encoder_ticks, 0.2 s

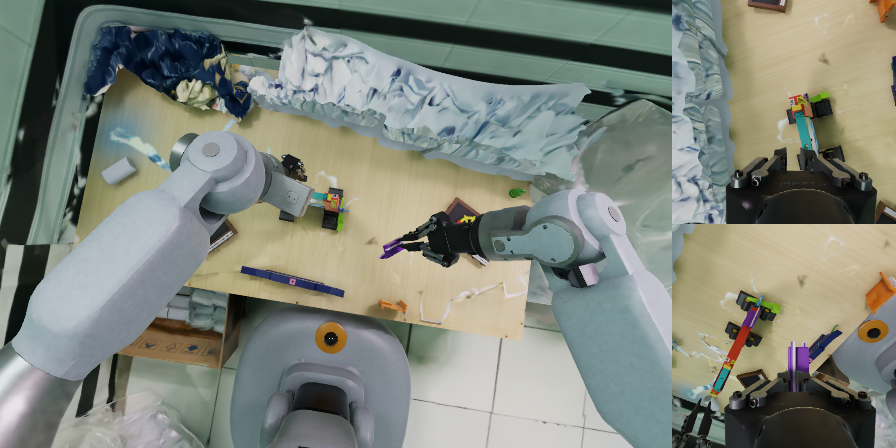R joints -114 -57 68 79 -109 -14 72, 497 -101 325, -13 56 -82, -90 -41 -14, 8. L joints 109 72 -62 -77 -64 5 59, 585 108 299, 16 -19 -97, -94 28 -21, 17. Camera 473 15 987, 6 2 -100, 15 -99 -1
756,1401,2817,2945,808,1892,2866,8,3286,2869,1340,1169,1316,2110,2714,17

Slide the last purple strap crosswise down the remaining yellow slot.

753,1401,2817,2942,809,1891,2864,0,3286,2869,1340,1169,1316,2110,2714,17
